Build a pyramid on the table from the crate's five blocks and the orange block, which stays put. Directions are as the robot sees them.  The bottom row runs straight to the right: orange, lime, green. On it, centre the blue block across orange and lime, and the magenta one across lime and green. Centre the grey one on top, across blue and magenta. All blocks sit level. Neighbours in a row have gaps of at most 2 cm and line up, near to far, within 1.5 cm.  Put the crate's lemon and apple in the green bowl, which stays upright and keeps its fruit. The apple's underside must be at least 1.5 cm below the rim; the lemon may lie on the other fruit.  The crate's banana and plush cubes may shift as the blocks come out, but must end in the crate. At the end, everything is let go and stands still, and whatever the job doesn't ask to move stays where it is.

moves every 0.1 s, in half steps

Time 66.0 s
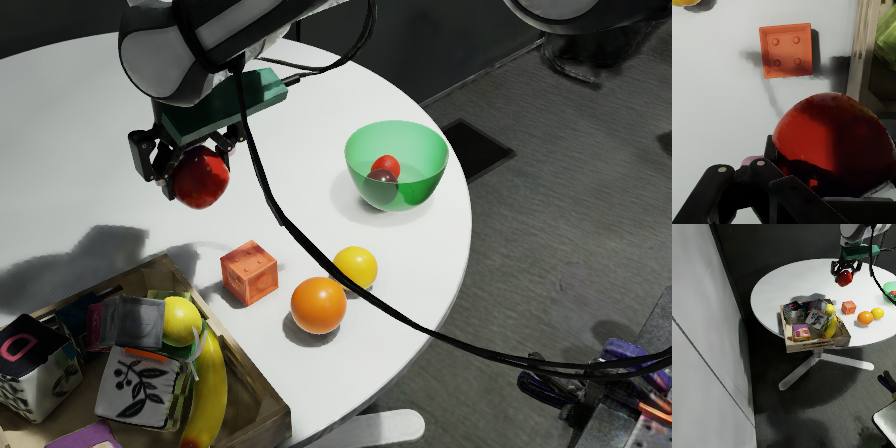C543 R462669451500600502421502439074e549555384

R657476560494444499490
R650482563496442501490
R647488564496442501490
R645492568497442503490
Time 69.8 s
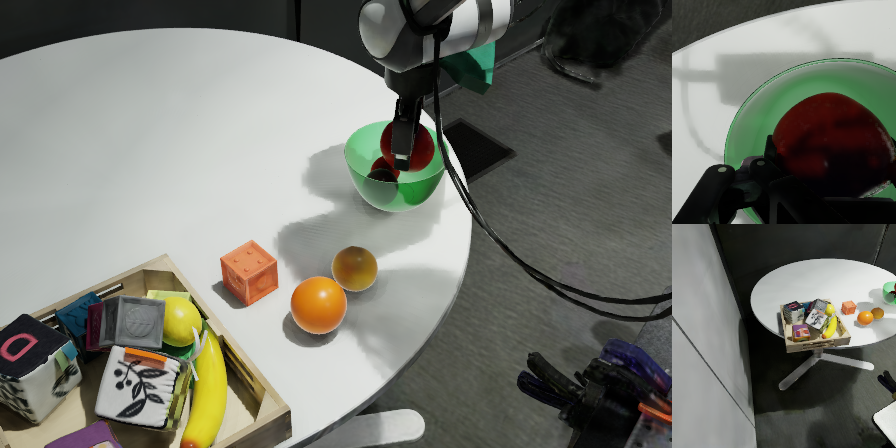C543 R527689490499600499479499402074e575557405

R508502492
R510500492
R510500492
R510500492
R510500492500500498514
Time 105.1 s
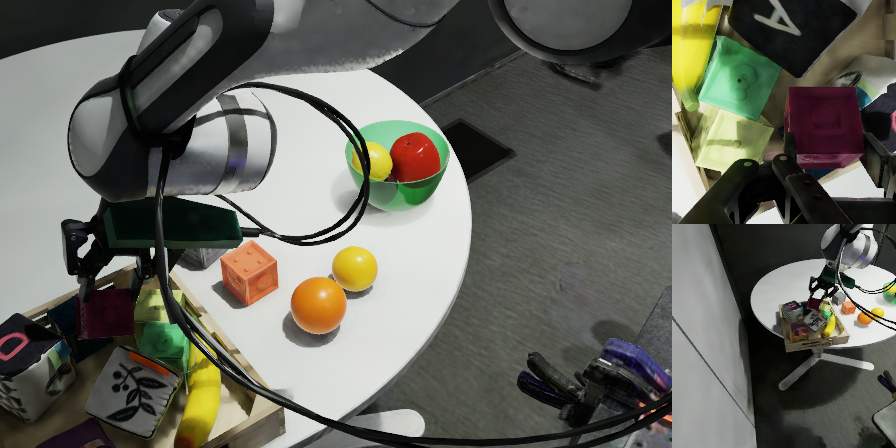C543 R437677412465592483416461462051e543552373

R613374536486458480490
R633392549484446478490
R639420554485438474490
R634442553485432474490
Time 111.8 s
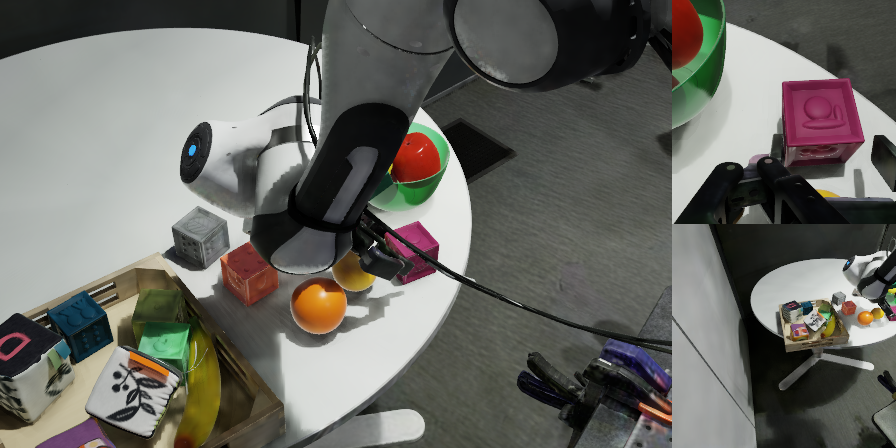C543 R523697449566569528540500408067e541561379

R504494501
R504496499
R502496498
R503498497
R503498497
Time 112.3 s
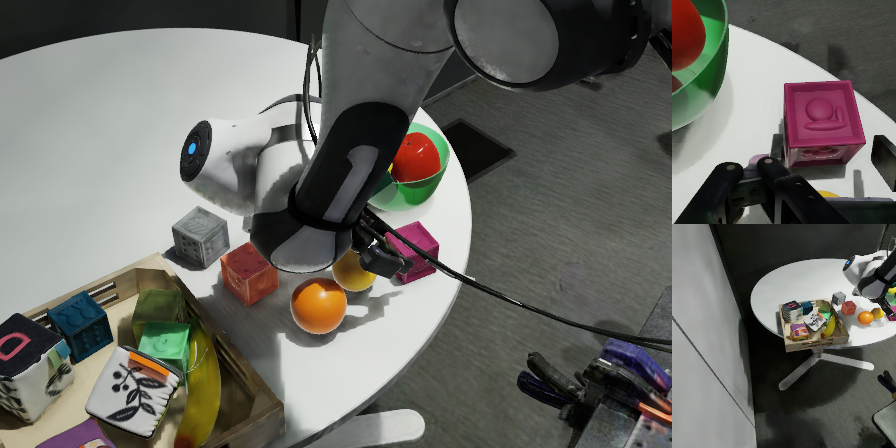C543 R523697449566569529540500408067e541561379

R505498497
R505498497
R505498497
hold
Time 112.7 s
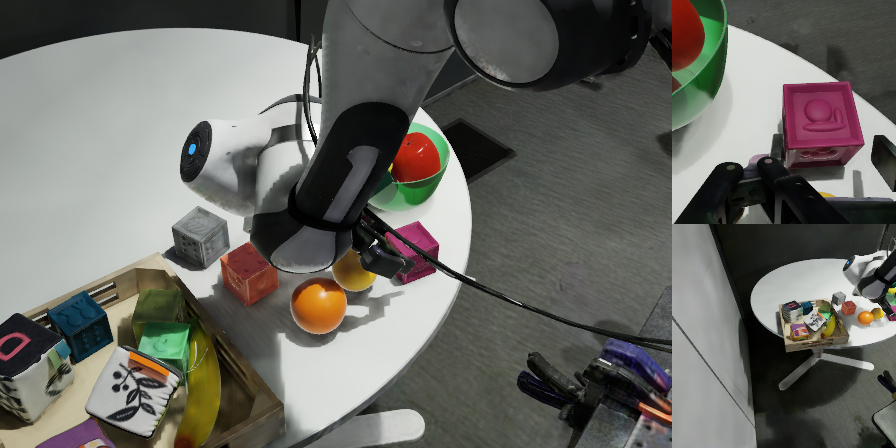C543 R523696449567569529540499408067e541561379

hold
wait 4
R501484496
R502470492
R477446484499492506500
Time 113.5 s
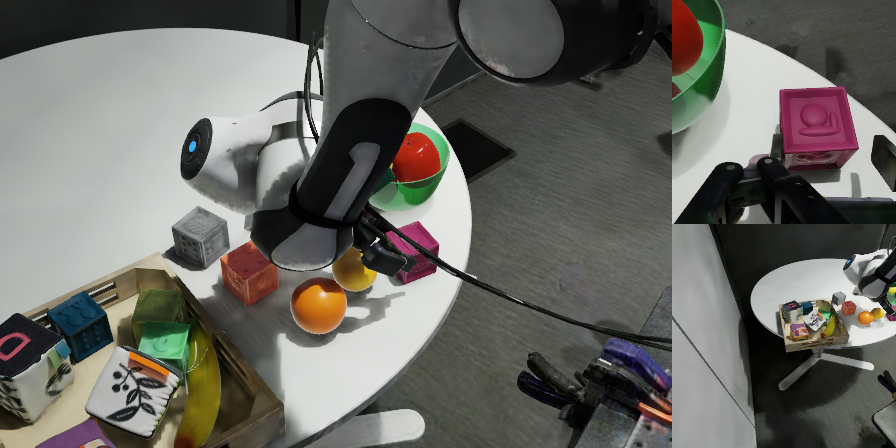C543 R523694449567569529540499408067e542559378

R450428478496486509500
R411424467492472519500
R384430459486460527500
R371446452480450534500
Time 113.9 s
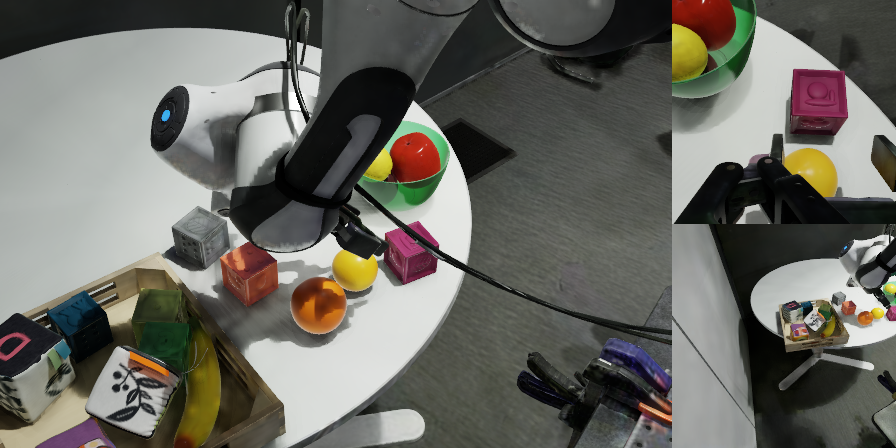C543 R510684444557575533552499415067e545551374

R369460452475442537500
R375472453471438537500
R377482456467436536500
R378488458461436534500
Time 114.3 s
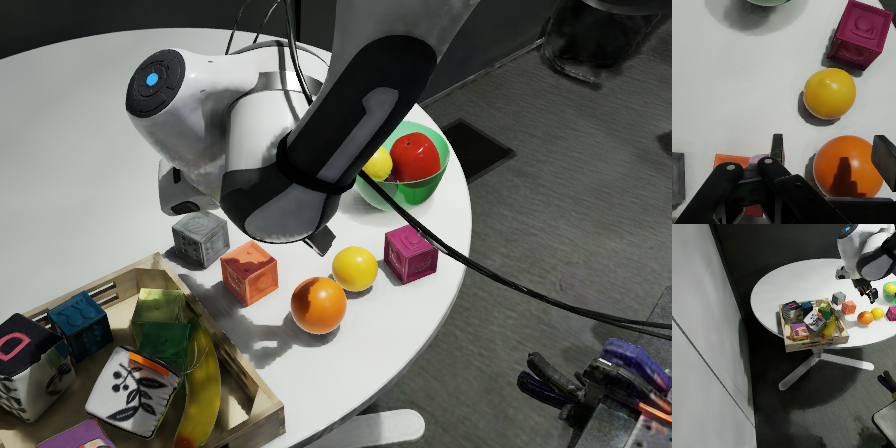C543 R490678436532588536576498435067e550544371

R376492458458436533500
R372496457455438529500
R366498457455438527500
R356502457456440523500
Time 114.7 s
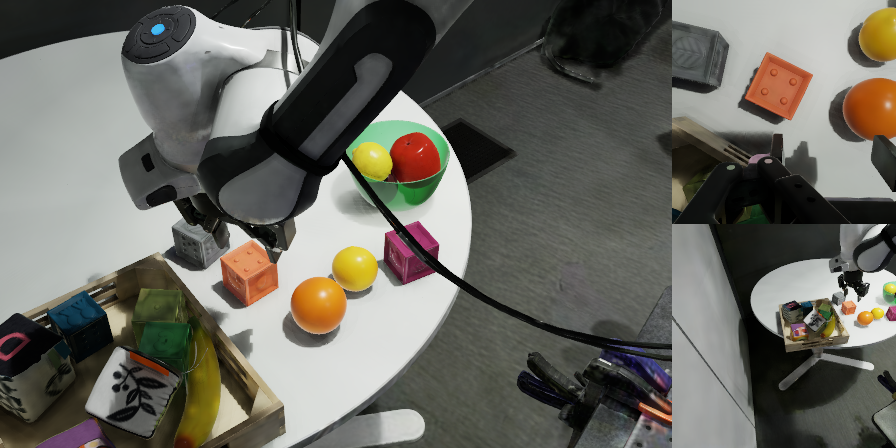C543 R474676428512597522593496464067e553543375

R343512458456444521500
R344528465459452517500
R353544471462462512500
R385554484473476508500
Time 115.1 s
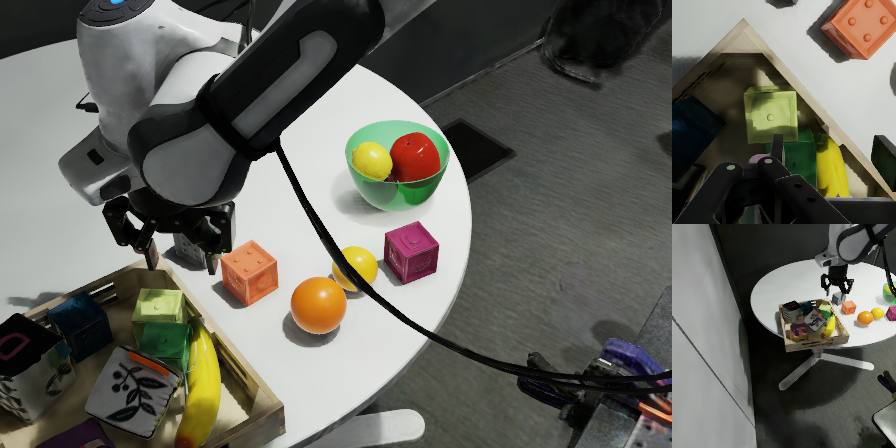C543 R455676419503600507599498490067e551550380

R411560496480488506500
R441548505487496505500
R460534512491500504500
R471518512493502503500
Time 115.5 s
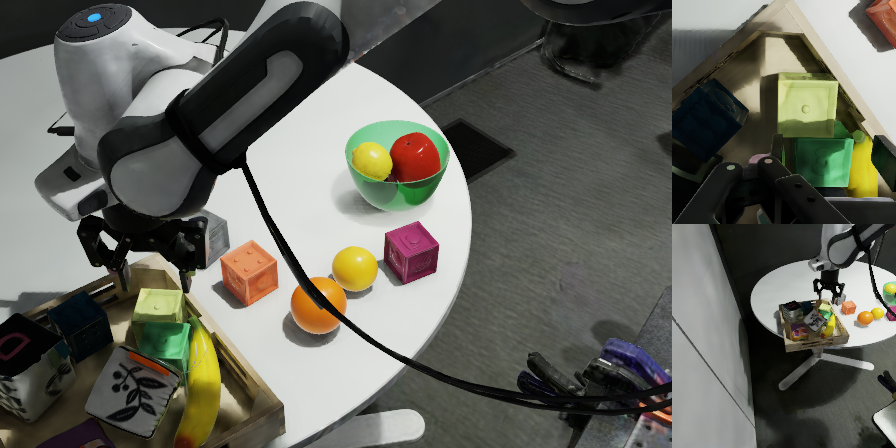C543 R449682418501600502600499495067e546557383

R477510511493504503500
R479506510495504503500
R482508508495504503500
R484510507
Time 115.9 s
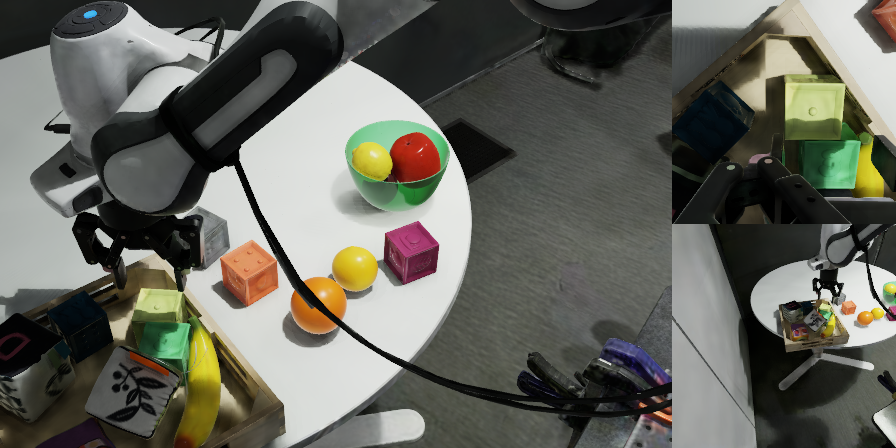C543 R447682419501600501600499494067e546559384

R488510506
R493506503
hold
hold
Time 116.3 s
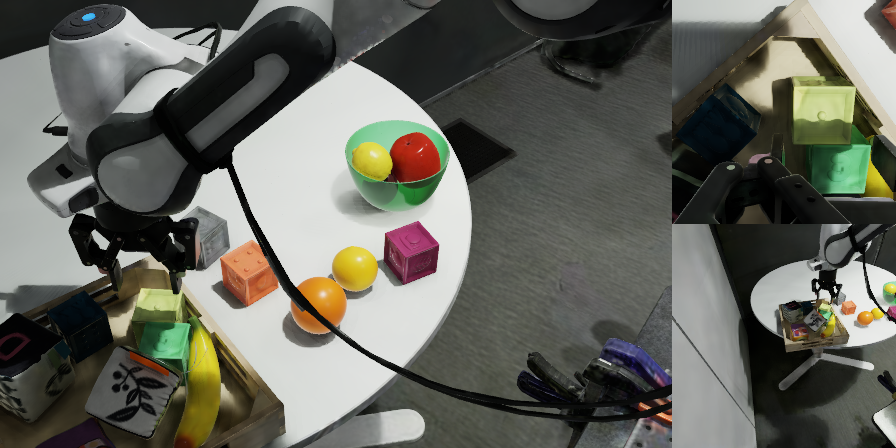C543 R446683419500600500600500493067e545561385

R504496501
R504496501
R506496501
R504498499
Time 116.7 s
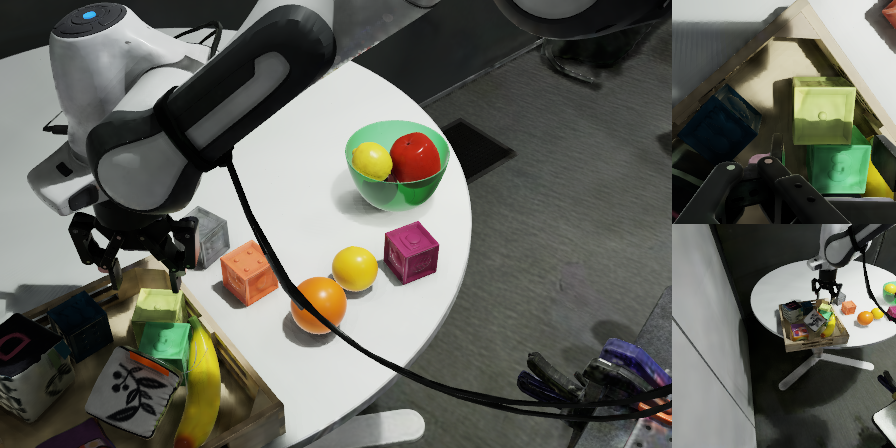C543 R446683420500600500600500493067e545561385

R504498499
R505498497
R504498499
R504498499
R495514503
R486530509
R486558509
R484584509
R486592509
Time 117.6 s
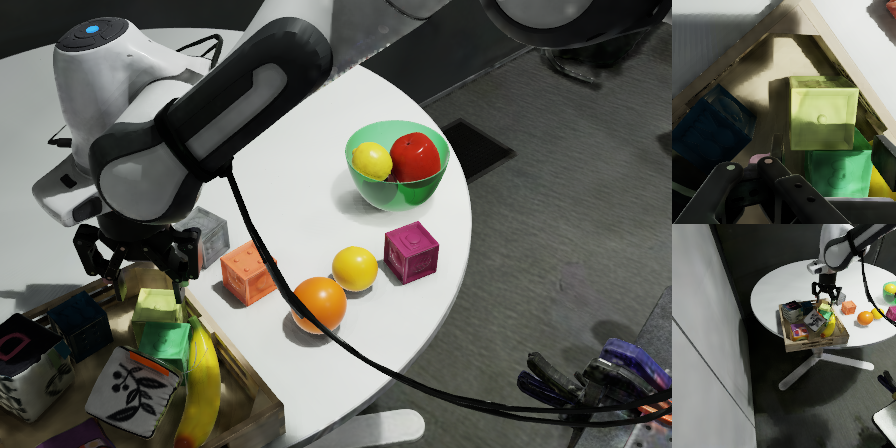C543 R446689419502600498600498493067e544564386

R483588512
R481572512505498503500
R483556512507498504500
R487536511509496504500
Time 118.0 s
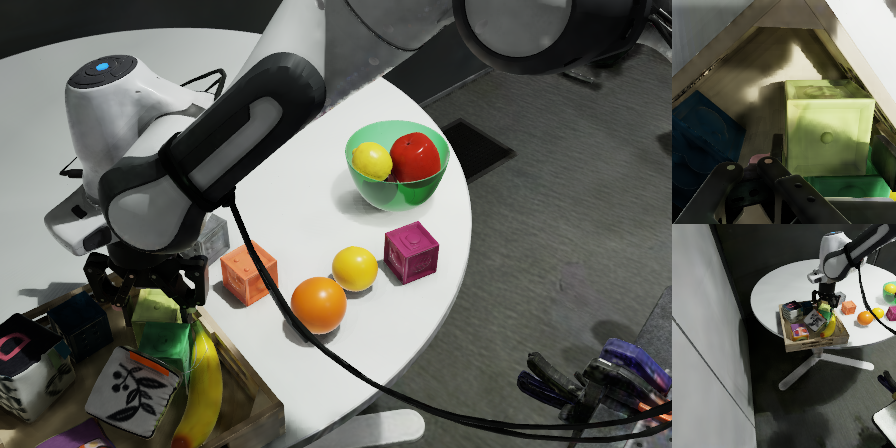C543 R447698418502600496600497493067e542570388

R491522510509496504500
R491514512509498504500
R491510512509498504500
R491510512509498504500
R491510512509498504500
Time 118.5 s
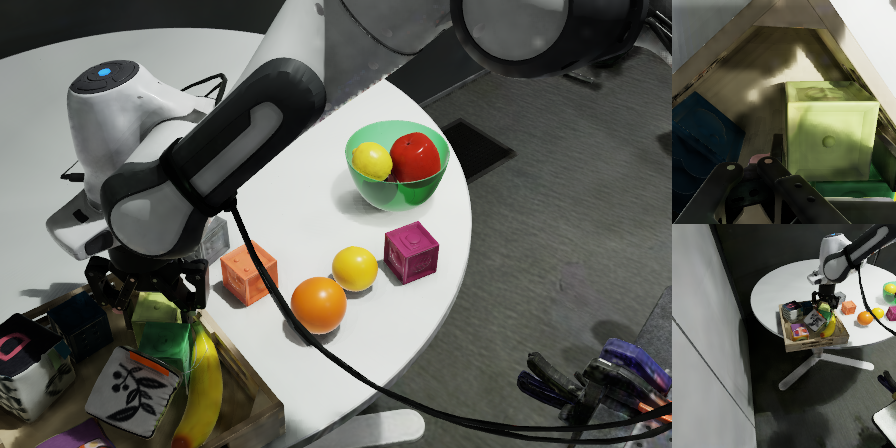C543 R447699418502600496600498493067e542571388

R491506510509498504460
R491502510509498504460
R494502507508498502460
R496502507508498502460
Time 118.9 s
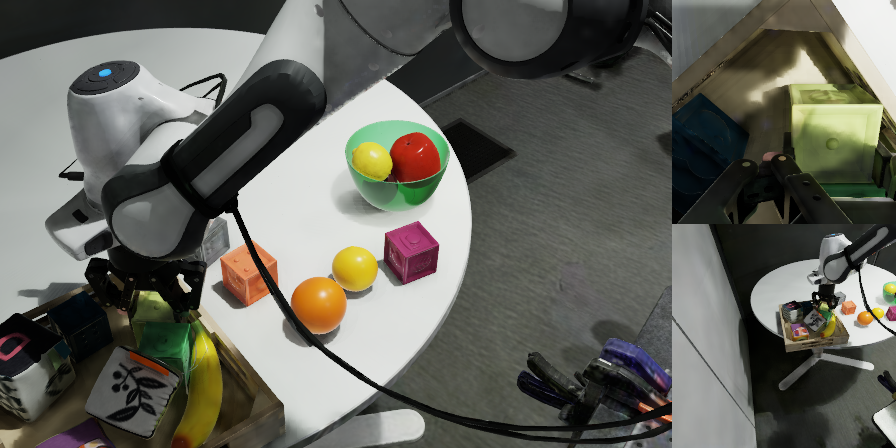C543 R447699418501600497600499493052e542571388

R496502507508498502460
R496502507506500501460
R496502507506500501460
R496502507506500501490
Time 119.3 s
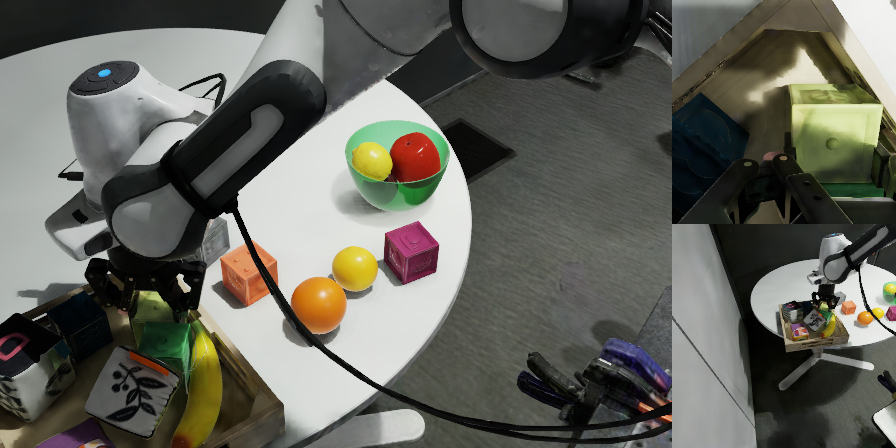C543 R447699419501600497600499494051e541571388

R496502507506500501490
R499502506
R499502504
hold
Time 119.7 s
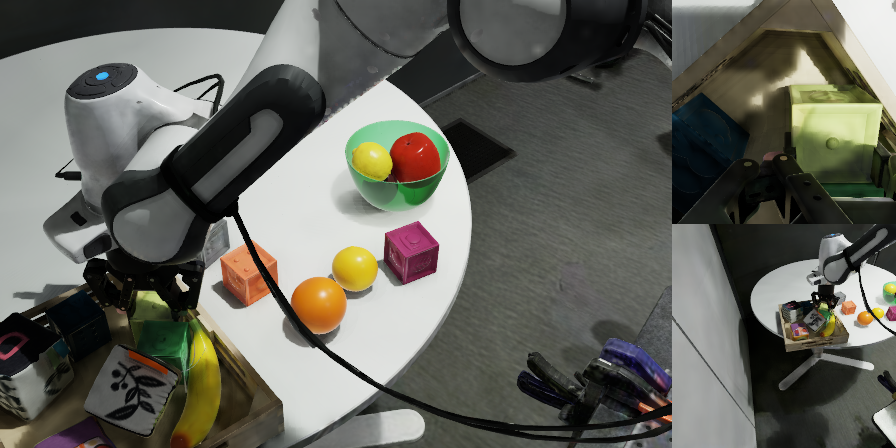C543 R446699419501600499600499495051e541570387

hold
hold
hold
hold
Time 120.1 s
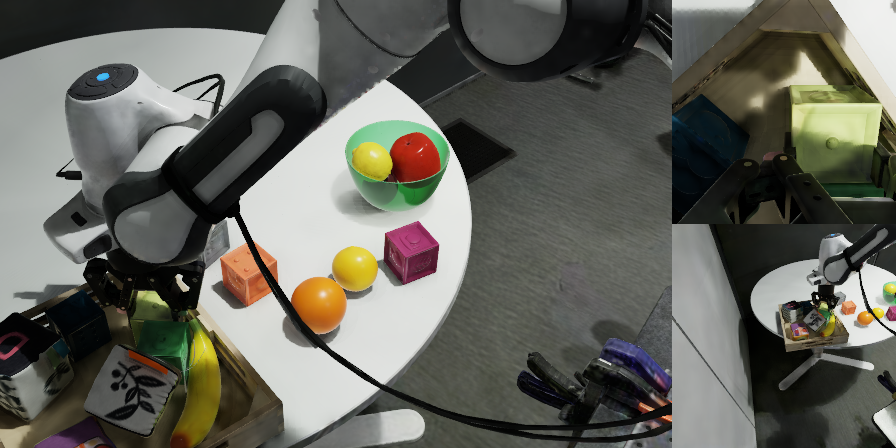C543 R446699419500600500600500494051e541570387

R502486500
R504468501
R496430507
R489394512
R498372520
R509366523495504495490
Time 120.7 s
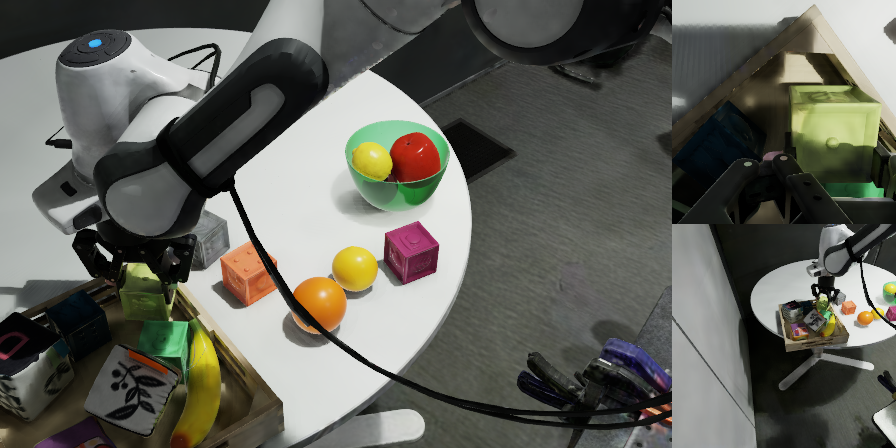C543 R444688423498600504600502493051e543565386

R544386543493518494490
R576408564491530496490
R610442576488544497490
R636468580489552495490
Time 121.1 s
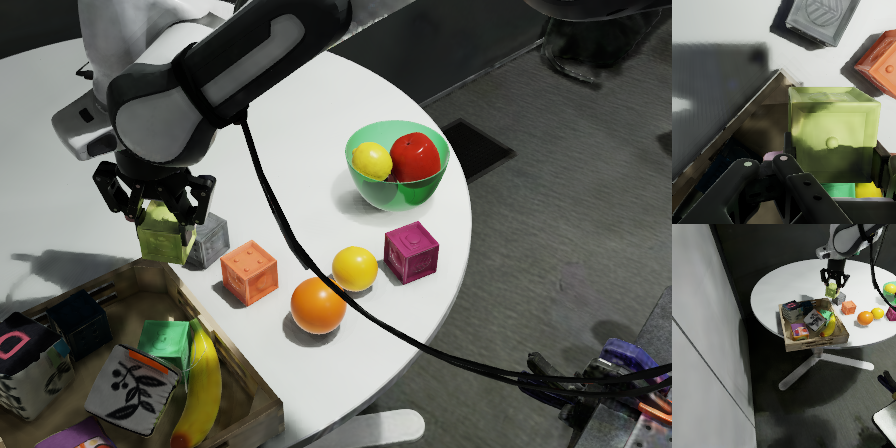C543 R452676436499600504598502478051e549558387

R645492576488558497490
R640504569490560500490
R624520557492554500490
R610532548491546502490
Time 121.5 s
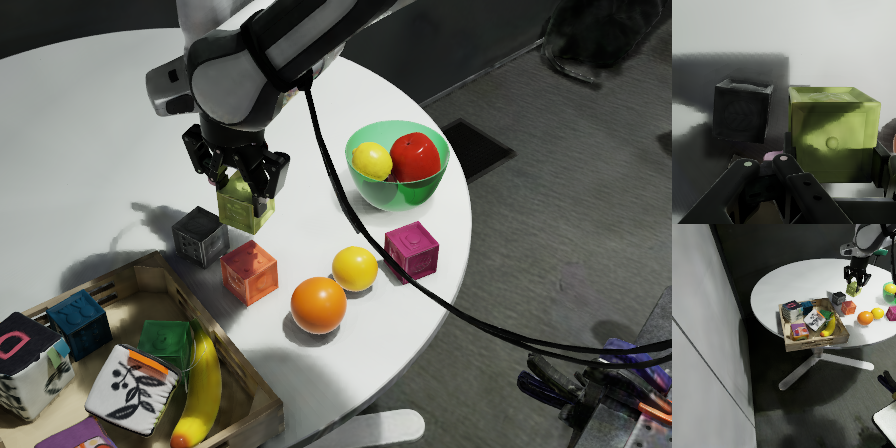C543 R474679452501600503587501451051e557553391

R575536523491532502490
R544536504491520502490
R513520487493510503490
R494510480493506503490
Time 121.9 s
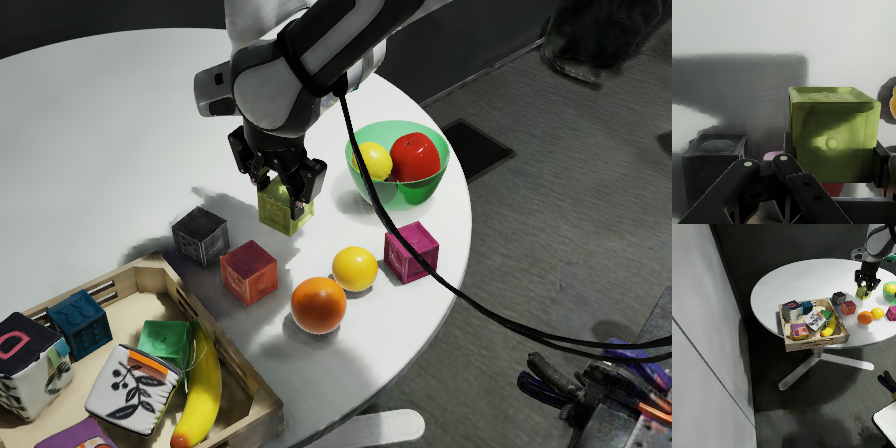C543 R483685457502600503581500442051e560553393

R486502480493502503490
R486498482493502503490
R486496482493500503490
R486496482493500503490
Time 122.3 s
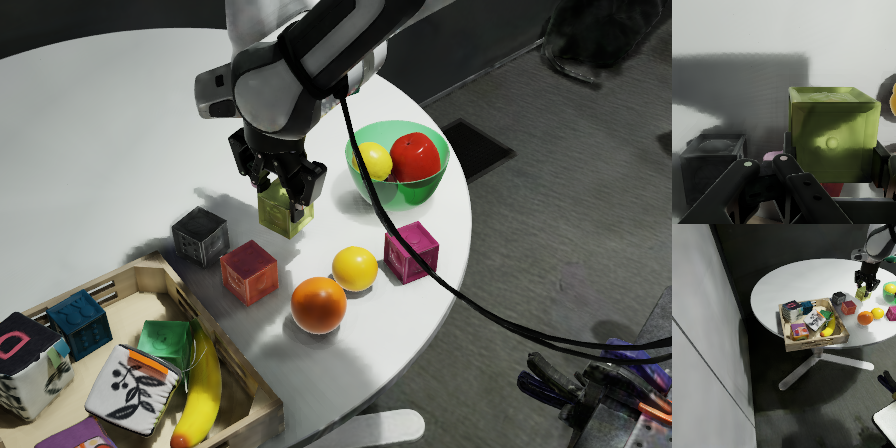C543 R483685456501600502581500441051e559553393

R485496484493500503490
R491498488
R495498493
hold
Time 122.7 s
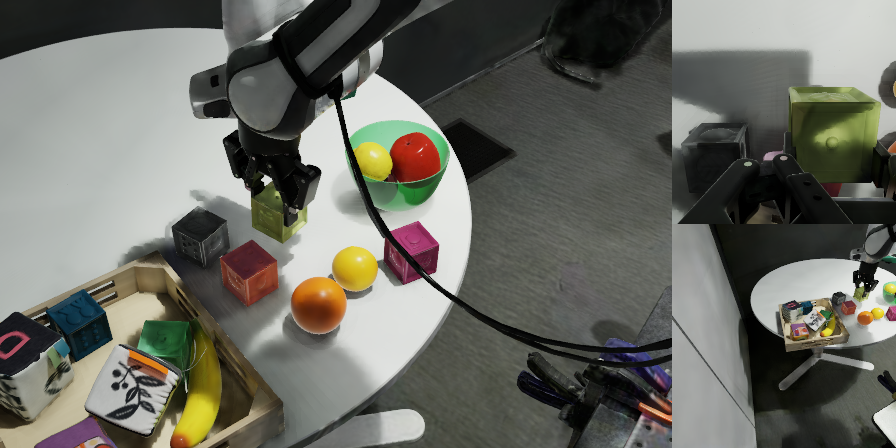C543 R481685454500600501580501440051e559553393

hold
hold
R503498503
R501498504
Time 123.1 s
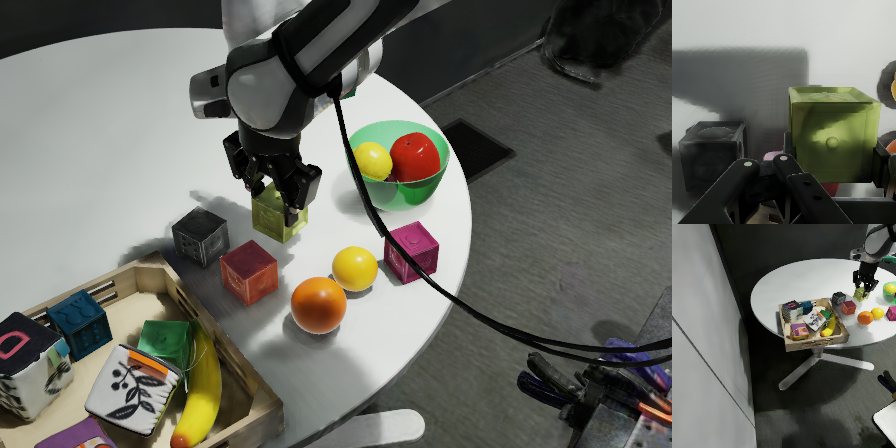C543 R482684454500600500581500441051e559553393

hold
hold
hold
hold
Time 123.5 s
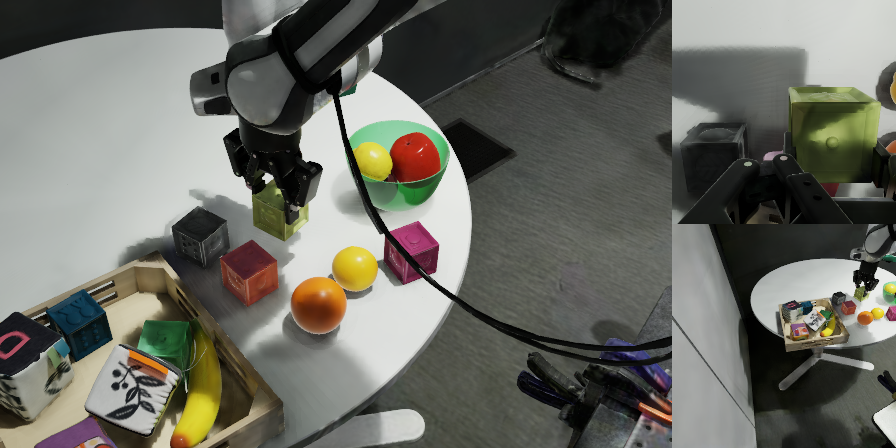C543 R482684454500600500581499441051e559553393

hold
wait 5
R495516505502500498490
R489534512505500497490
R488556509507500495490
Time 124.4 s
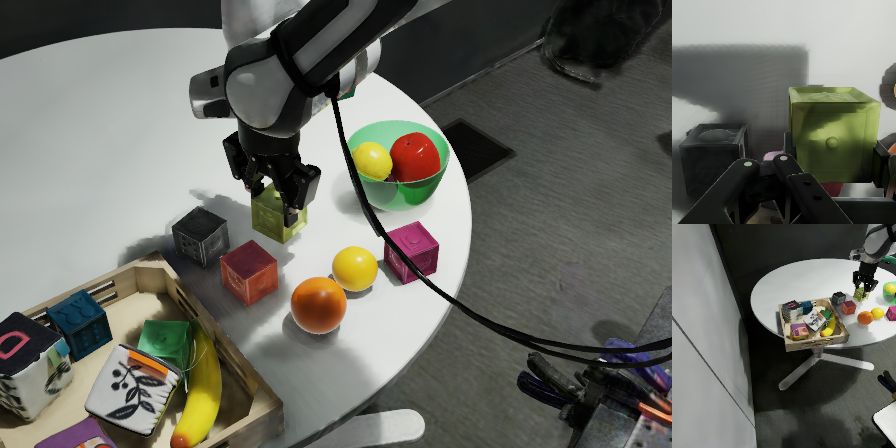C543 R481686454500600499581499441051e559555394

R488574509510500494490
R490574508512500494490
R490568510511500496490
R491550512511502498490
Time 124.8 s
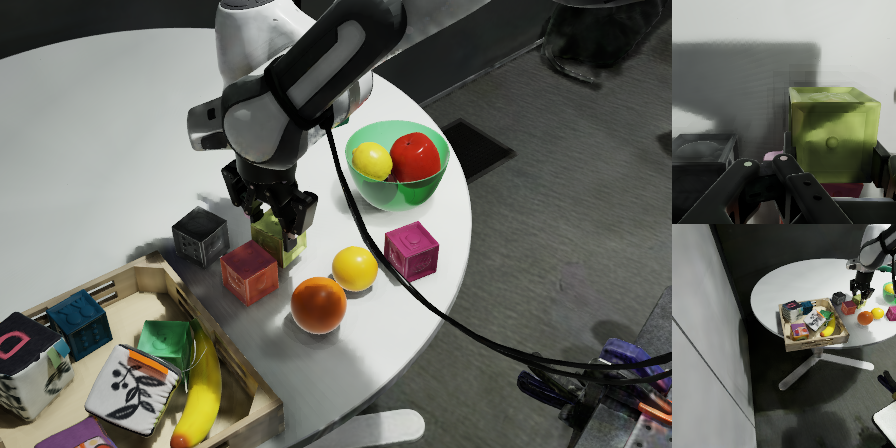C543 R481696453503600498581497442051e556561396

R495534513510502500490
R499518512512502501490
R505508507512502501490
R505504507511502498490
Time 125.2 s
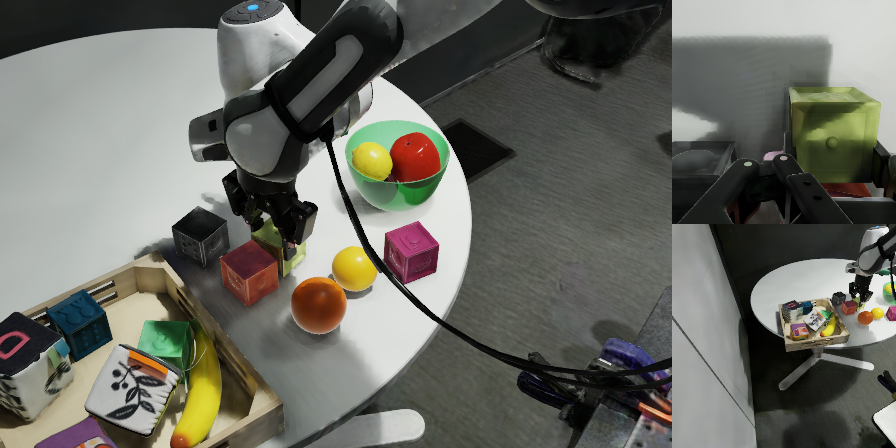C543 R481700453502600499581497442051e555563396

R505502505511502498490
R505502505511502498490
R505502505511502498490
R505502505511502498516
R505502505511502498516
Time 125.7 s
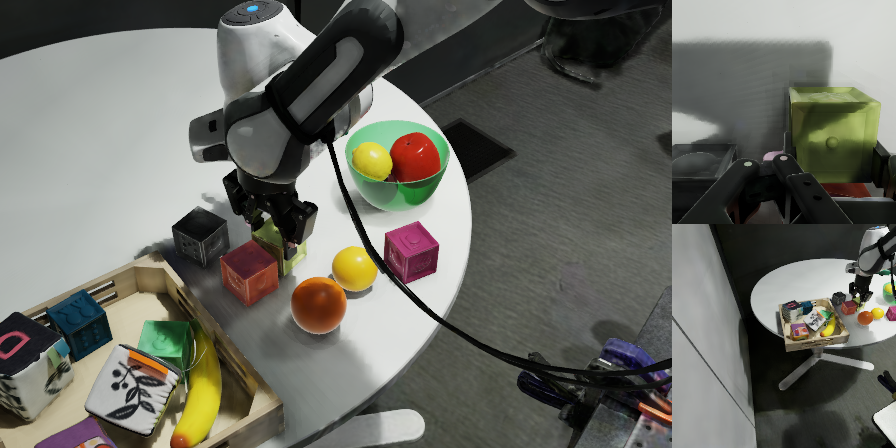C543 R481700454503600500581498441054e554563396

R504502501508502500516
R504498499506500499510
R504496499
R506492499
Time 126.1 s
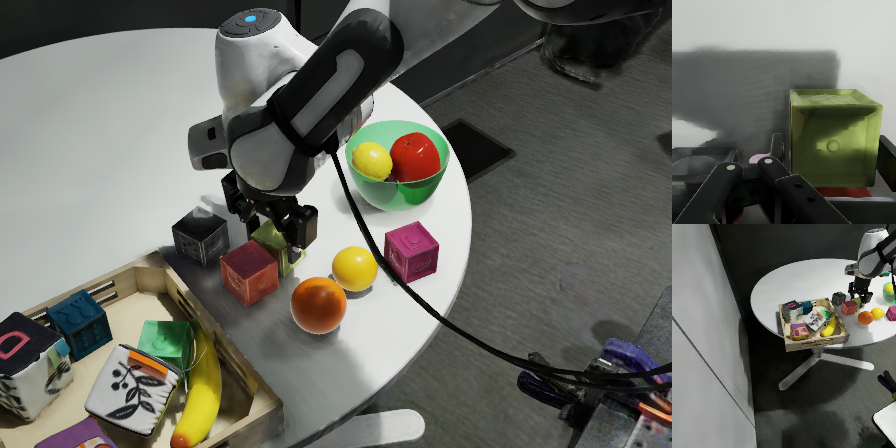C543 R481701454503600503581500441067e553563395

R504492499
R504492499
R502494498
hold
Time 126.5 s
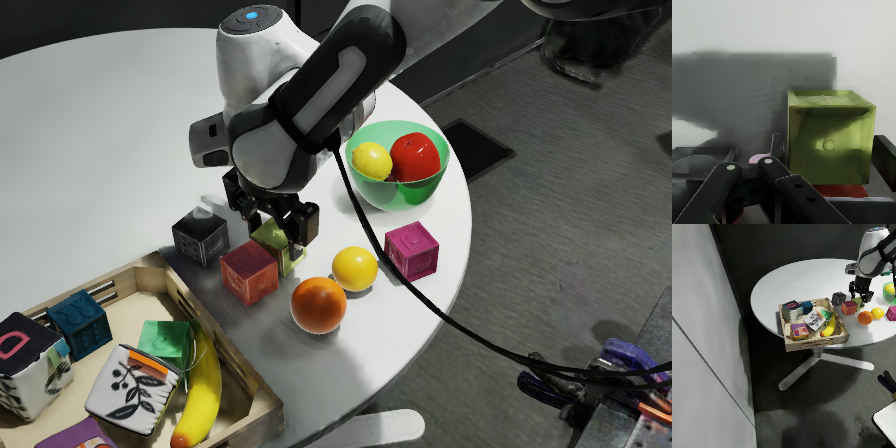C543 R481700454503600504581500441067e554562395

hold
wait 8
R503488497
R506472493
R501436486498496502500
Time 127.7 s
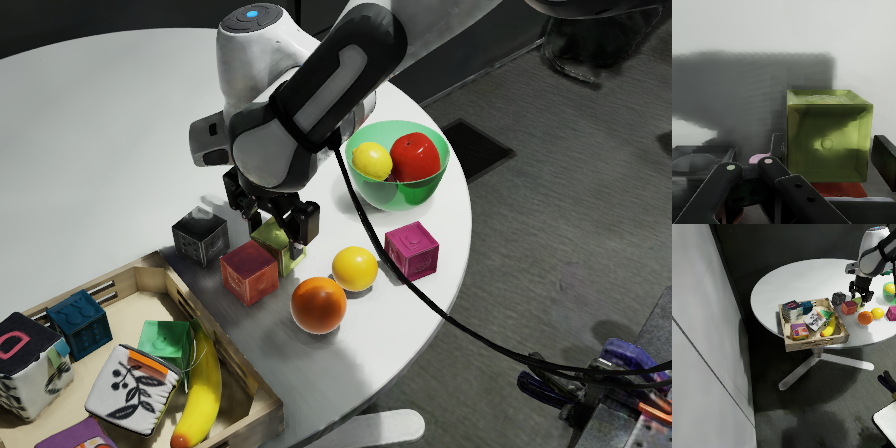C543 R481699454503600504581500441067e554561394

R497404479498492502500
R481378450496480501500
R468366425494468499500
R452382397492458498500
